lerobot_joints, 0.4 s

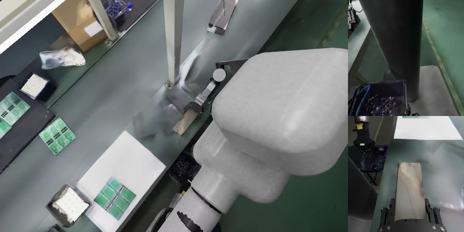R joints -25 50 -20 -117 4 4 51, 182 -56 28, 0 81 -59, 100 0 -1, 62. L joints 6 79 89 -102 11 -27 12, -11 179 -58, 8 -77 -64, -99 0 -12, 2. Camera 118 163 873, 15 -19 -97, -78 -62 0
{"right_j1.pos": -24.7, "right_j2.pos": 49.7, "right_j3.pos": -20.0, "right_j4.pos": -116.9, "right_j5.pos": 4.1, "right_j6.pos": 3.8, "right_j7.pos": 51.5, "right_grip.pos": 88, "left_j1.pos": 6.3, "left_j2.pos": 78.7, "left_j3.pos": 89.4, "left_j4.pos": -102.1, "left_j5.pos": 10.9, "left_j6.pos": -26.6, "left_j7.pos": 11.9, "left_grip.pos": 2}

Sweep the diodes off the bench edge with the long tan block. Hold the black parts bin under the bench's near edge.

{"right_j1.pos": -24.2, "right_j2.pos": 48.7, "right_j3.pos": -21.1, "right_j4.pos": -115.3, "right_j5.pos": 3.1, "right_j6.pos": 2.7, "right_j7.pos": 51.1, "right_grip.pos": 30, "left_j1.pos": 9.5, "left_j2.pos": 84.4, "left_j3.pos": 91.6, "left_j4.pos": -102.7, "left_j5.pos": 15.3, "left_j6.pos": -30.0, "left_j7.pos": 18.1, "left_grip.pos": 0}
